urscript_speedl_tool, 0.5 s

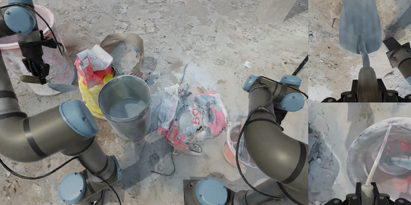R 606 892 376, -3 90 -43, -12 42 90, 17. L -490 632 510, -7 90 -42, 90 -13 -42, 30. Camera 1245, 1 84 54, 100 -1 0

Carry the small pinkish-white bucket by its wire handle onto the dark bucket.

speedl(in_tool([0.038, -0.034, -0.100, -0.01, 0.08, 0.16]), a=5) # right
rq_move(255) # right
speedl(in_tool([0.000, 0.000, 0.000, 0.00, 0.00, 0.00]), a=5) # left
rq_move(255) # left
